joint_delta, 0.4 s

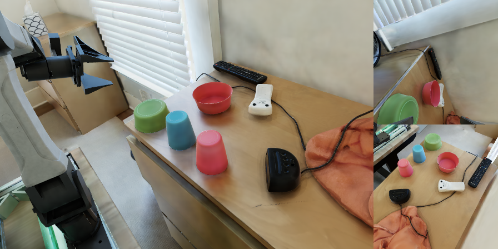R joints 82 105 70 -28 71 -12, 209 313 166, 96 2 -29, 29 -27 92, 73. Camera 97 -365 460, 33 71 -63, 84 -53 -16

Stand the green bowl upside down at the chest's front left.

R500503500500500501499
